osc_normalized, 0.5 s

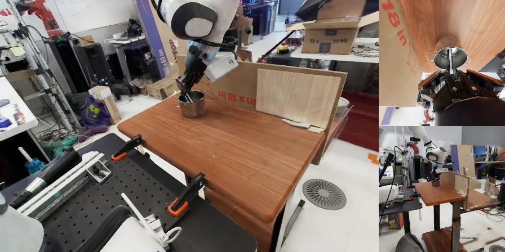R 576 159 85, -8 52 -85, -99 -16 -1, 16. Camera 162 -357 361, 52 66 -54, 72 -68 -13

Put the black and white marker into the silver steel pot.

[0.000, 0.002, 0.000, 0.000, 0.000, 0.000, 0.91]
